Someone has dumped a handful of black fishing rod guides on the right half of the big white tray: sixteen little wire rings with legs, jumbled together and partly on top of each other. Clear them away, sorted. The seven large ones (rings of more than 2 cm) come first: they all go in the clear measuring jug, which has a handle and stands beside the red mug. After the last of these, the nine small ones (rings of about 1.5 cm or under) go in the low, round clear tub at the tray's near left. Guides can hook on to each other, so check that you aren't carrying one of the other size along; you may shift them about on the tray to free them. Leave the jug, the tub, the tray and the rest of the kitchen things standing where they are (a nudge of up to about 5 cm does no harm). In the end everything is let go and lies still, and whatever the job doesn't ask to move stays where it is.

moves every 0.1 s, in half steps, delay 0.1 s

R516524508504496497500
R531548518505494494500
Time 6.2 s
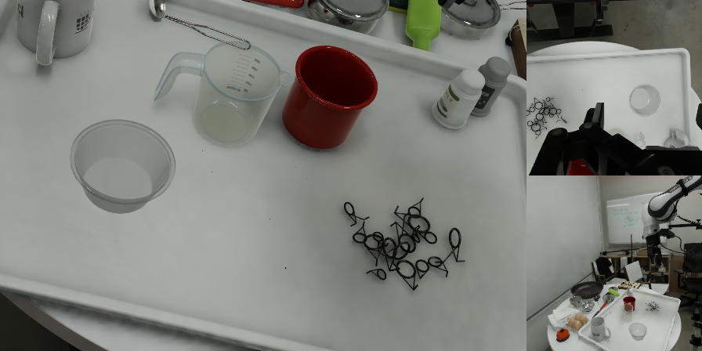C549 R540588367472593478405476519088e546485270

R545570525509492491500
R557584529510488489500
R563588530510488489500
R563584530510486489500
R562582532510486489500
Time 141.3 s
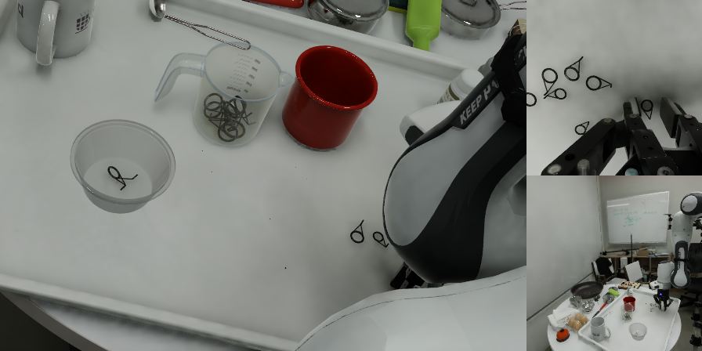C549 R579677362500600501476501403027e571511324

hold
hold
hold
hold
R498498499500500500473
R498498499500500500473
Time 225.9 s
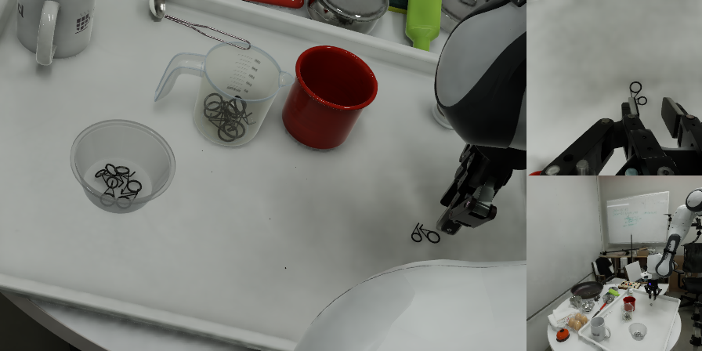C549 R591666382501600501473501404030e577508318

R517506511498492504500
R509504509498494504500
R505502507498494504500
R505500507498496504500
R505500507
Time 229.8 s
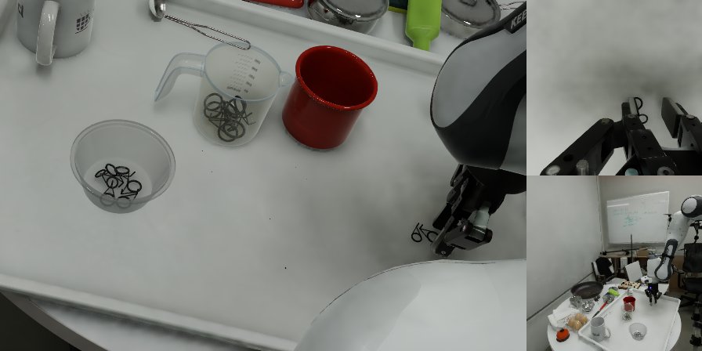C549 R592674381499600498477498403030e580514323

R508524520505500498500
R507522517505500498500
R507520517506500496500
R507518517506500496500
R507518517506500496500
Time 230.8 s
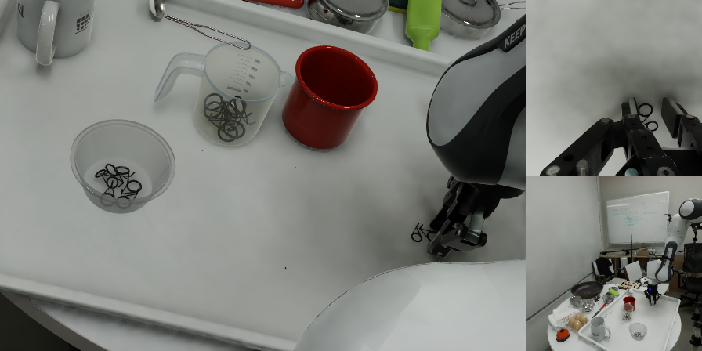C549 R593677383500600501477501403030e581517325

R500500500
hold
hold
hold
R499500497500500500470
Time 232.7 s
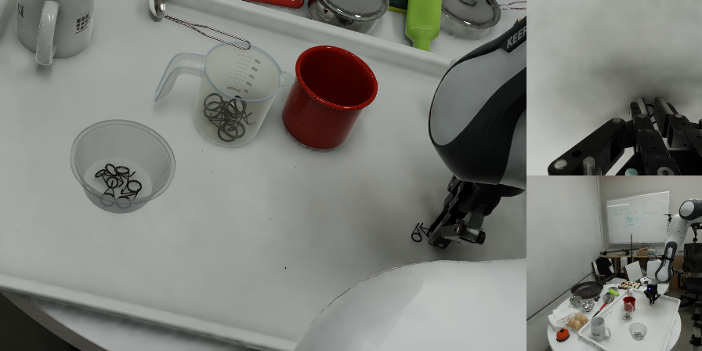C549 R593677384499600501476501403014e581517324

R498496495
R500496496
R501496498
R501496498
hold
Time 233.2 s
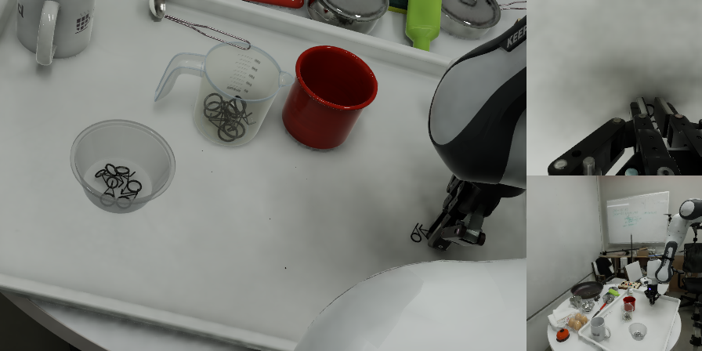C549 R593677383500600501477500403014e581517324

hold
hold
hold
hold
R499486502
R499470502
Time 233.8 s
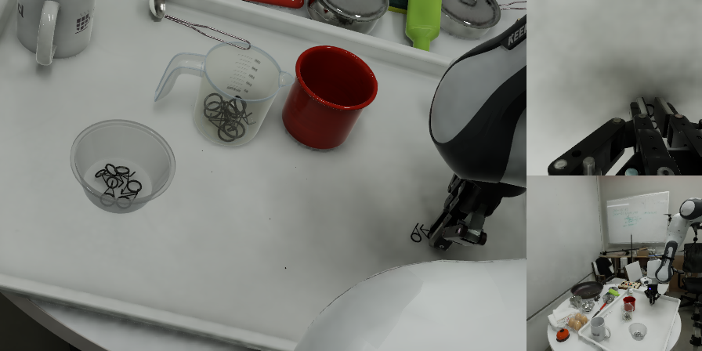C549 R593676383500600501477500403014e581516323

R490446502
R479426501
R462416499
R448416496
R459440492
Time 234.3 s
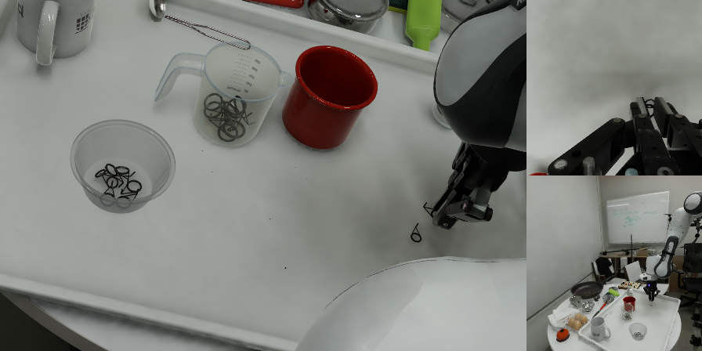C549 R589666384499600501477500403014e578510319

R475464492
R493484492
R500498496
hold
R501502503
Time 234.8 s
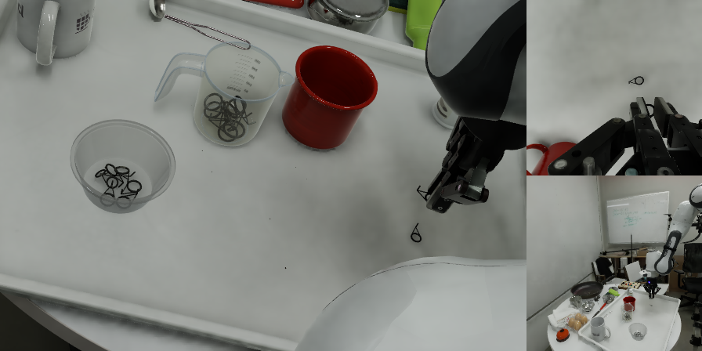C549 R585661382499600500478500402014e574505315

R502500505
R499500506
R499500506
R499500506
R499500506
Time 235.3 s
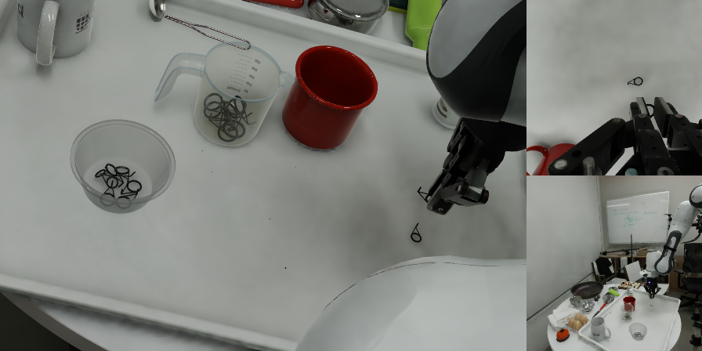C549 R585661382499600500477500403014e574505315

R499502506
R502502505
R502502505
R502502505
R501502503
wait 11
R471496503501506498490
R441492501501514498490
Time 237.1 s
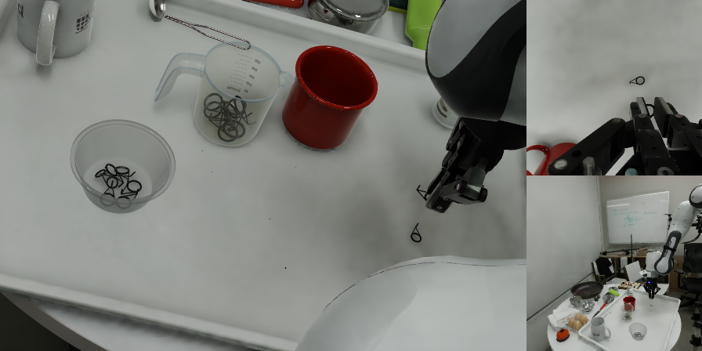C549 R585661383499600501476500403014e574505316

R394486500500524500490
R361480494498530499490
R343474487498536499490
R337468484499540497490
R339466481499542497490
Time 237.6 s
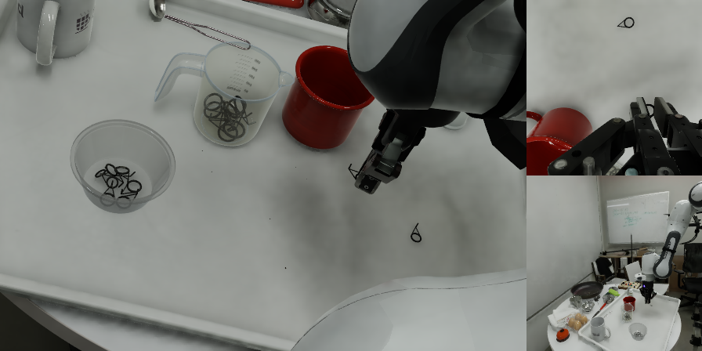C549 R560661386499600500460500408014e564504319

R344468481499544497490
R346472480499544497490
R350476482499546497490
R350480482499546497490
R351482484499546497490
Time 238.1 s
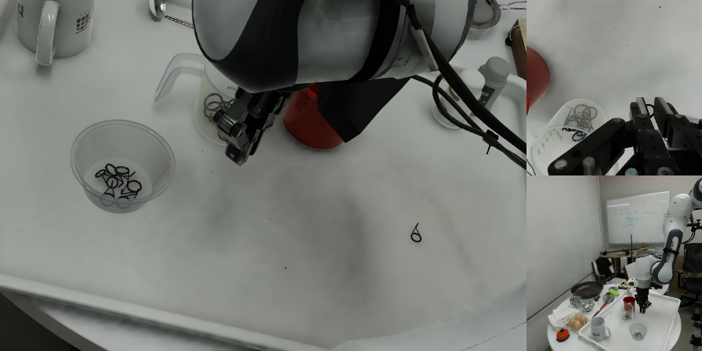C549 R528658385499600501438500421014e548502320

R378506489499542497490
R403528493498538499490
R448552496496532498490
R479568501496526498490
R500568504498520499490
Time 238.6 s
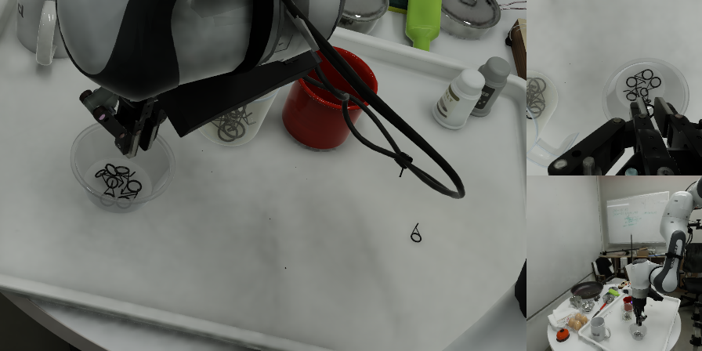C549 R509662382500600501423500436014e537505323

R506562505498514499490
R504546505498508499490
R502534505
R500520504
R500508504
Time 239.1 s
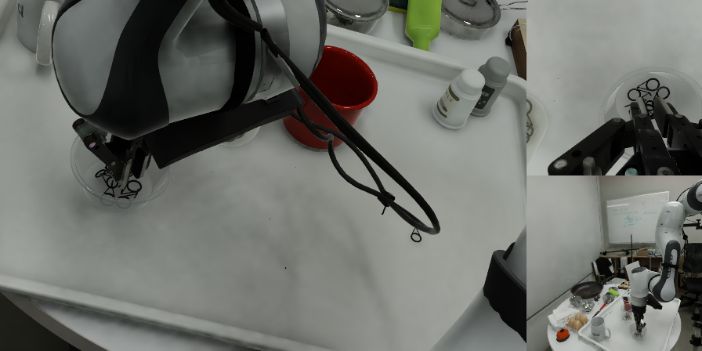C549 R509671383499600500421499439014e535511329

hold
hold
hold
hold
hold
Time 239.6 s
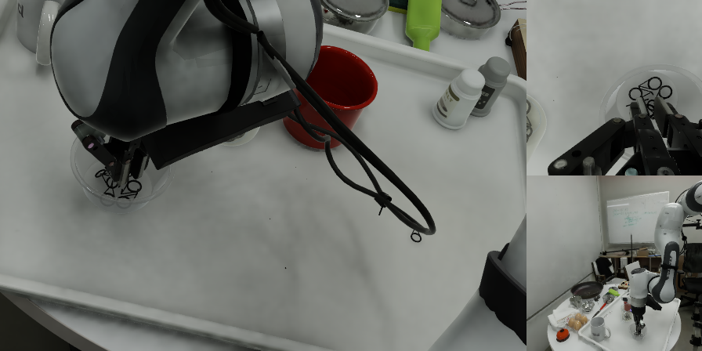C549 R509672383500600500420500439014e534512329

hold
hold
hold
R503498499500502500514
R503498499500500500507
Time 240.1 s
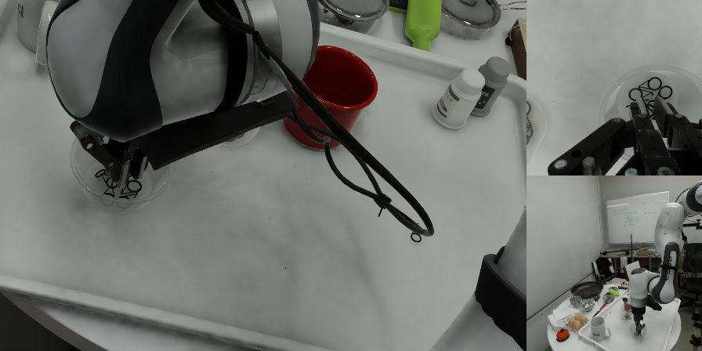C549 R509672383500600500420500440014e533512329

R503498499500500500507
hold
hold
hold
hold
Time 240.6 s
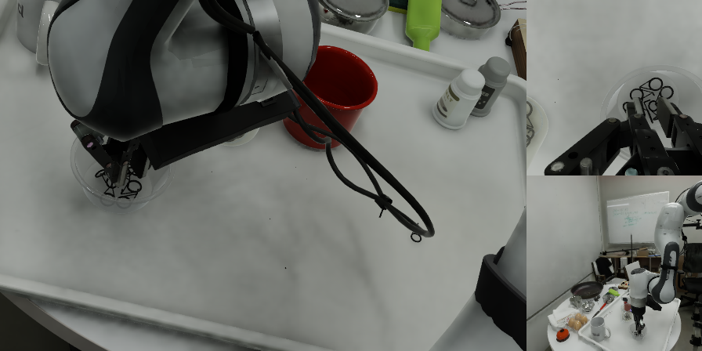C549 R509672383500600500420500441021e533511329

R501476498500502500495
R501454498500506500495
R513420497500516500500
R527392491498522499500
R576406487496530500500
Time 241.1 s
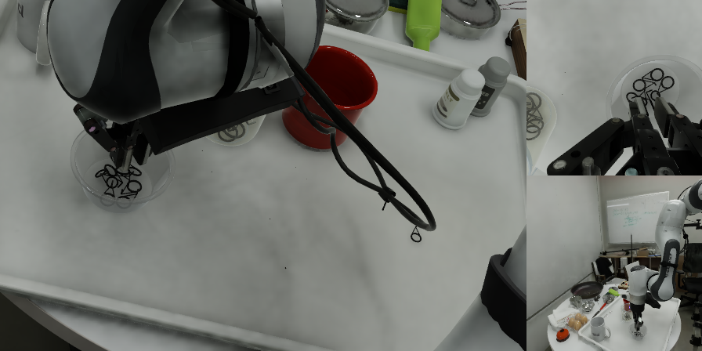C549 R509667386500600502417501444016e535509326

R624432485496534500500
R661470484496538500500
R679500484496538500500
R680516487496536500500
R673520492497534501500
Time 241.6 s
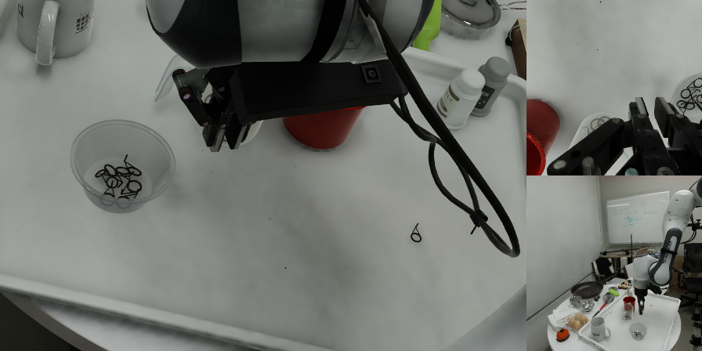C549 R537658386501600500405501468016e545501319

R666524497499534502500
R663528502501534503500
R659536505501534503500
R656542510501532503500
R632542514502526501500
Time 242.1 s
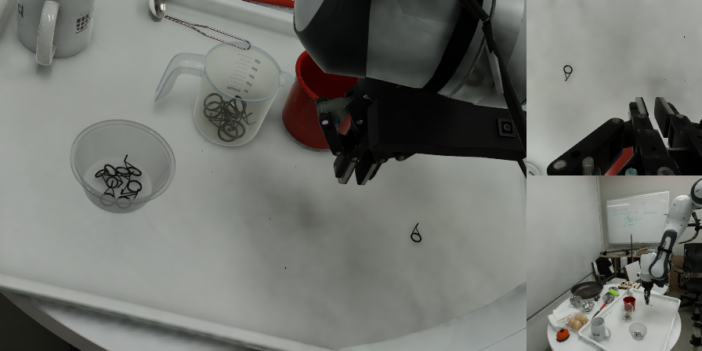C549 R568660384501600499400501493016e556503320

R611542516502522501500
R579538516502516501500
R559534517501512503500
R544528516501506503500
R537524512501504503500
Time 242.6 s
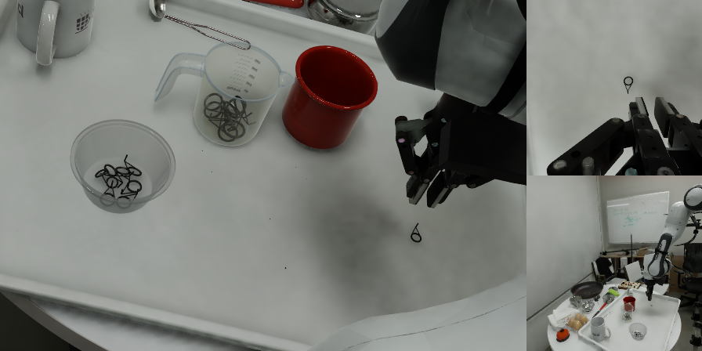C549 R585664386501600500400501506016e563507323

R524520510
R514516507
R506514505
R504514505
R504514505
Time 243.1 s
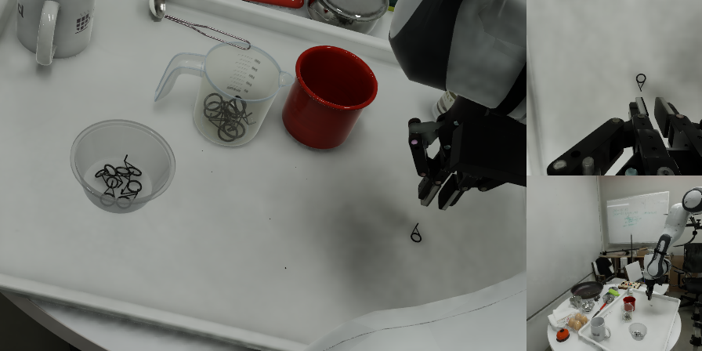C549 R587665386501600500400501508016e564508324

R504514505
R503512504
R501510503
R501504503
hold
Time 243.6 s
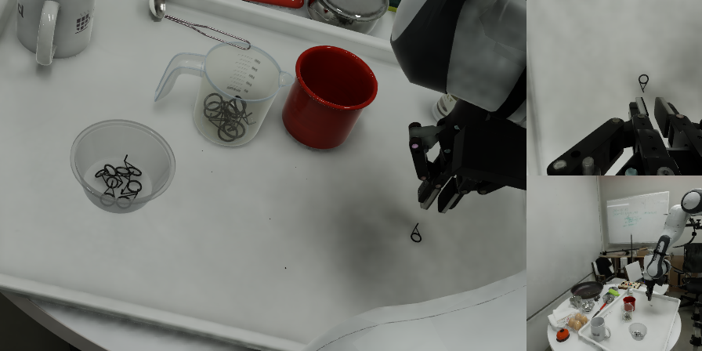C549 R588667387500600500400500506016e565509325

hold
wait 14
R499514497
R499526497
R499530497
R500538500
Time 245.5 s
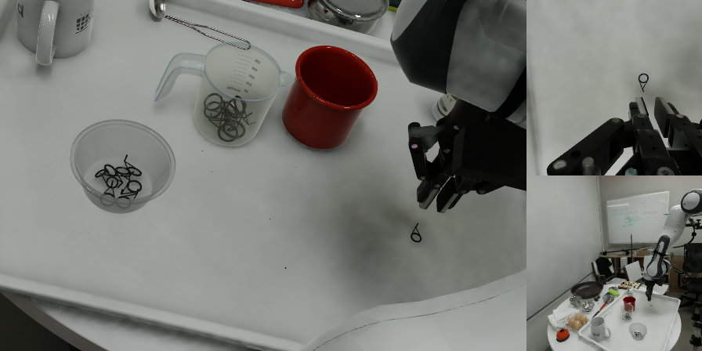C549 R588667387500600500400500506016e566510325

R502542501
R501540503
R502538505
R503536508
R503532511
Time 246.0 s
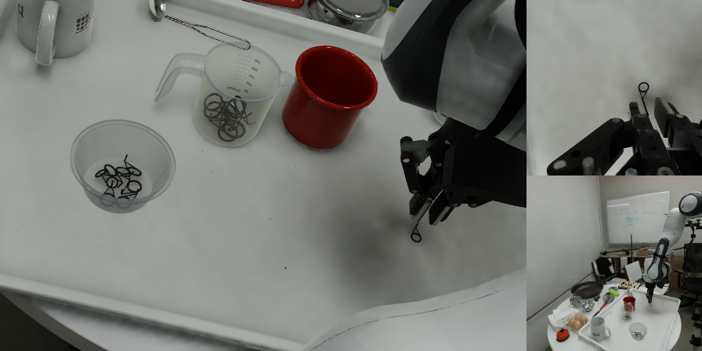C549 R587672385500600500400500506016e567512327

R505530512
R505528512
R505528512
R505526512
R505524512
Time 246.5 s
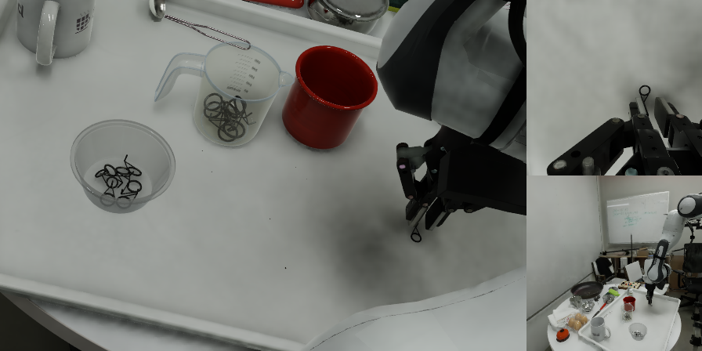C549 R587674385500600500400500506016e567514328

R505522512
R504520509
R504518509
R504516509
R504512506
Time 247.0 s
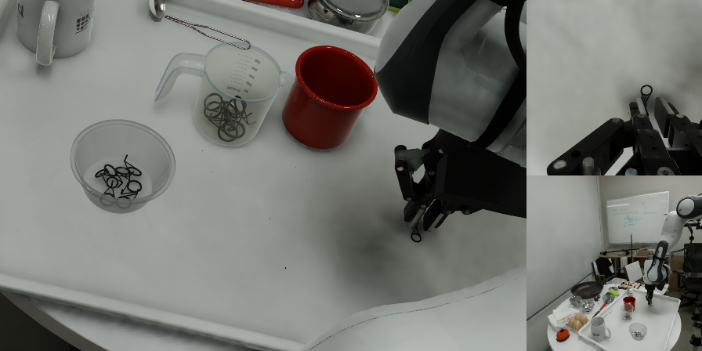C549 R587675386500600500400500506016e568515330

R503506504
hold
hold
hold
R498496499
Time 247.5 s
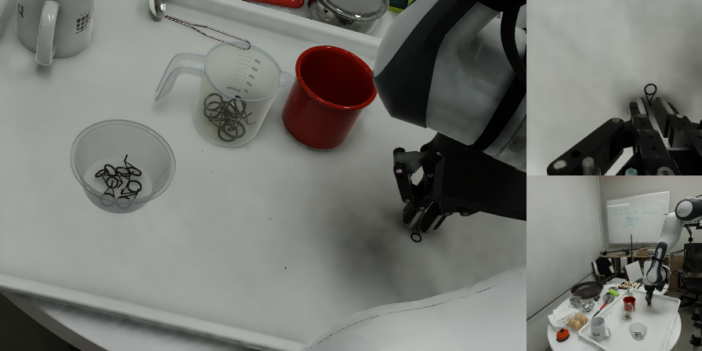C549 R588677387500600500400500506016e568517331

R498496499
R498496499
R498496499
R498496499
R498496499
R499496497
R499496497
R499496497
R499496497
hold
R499498497
R498498495
R498500495
R498500495
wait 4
R500500500500500500484
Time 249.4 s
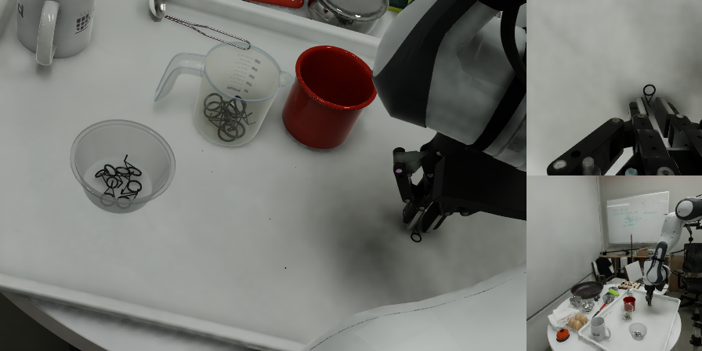C549 R588676387500600500400500506016e568516330

R500500500500500500484
R500500500500500500487
hold
hold
hold
